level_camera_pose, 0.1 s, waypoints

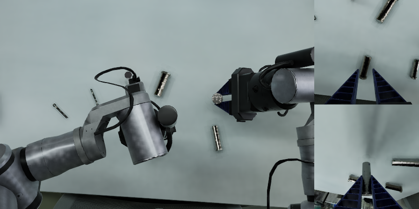R 152 1060 289, -42 90 15, 0 17 -99, 20. L -16 1054 200, 4 98 18, 97 -8 22, 31. Camera 1122, 0 97 25, 100 0 0
R538765322458590515500517401020 L496764300504598518597492522031

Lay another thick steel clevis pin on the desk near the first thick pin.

R534764319463590521517529406000 L493763303506598520590486542031
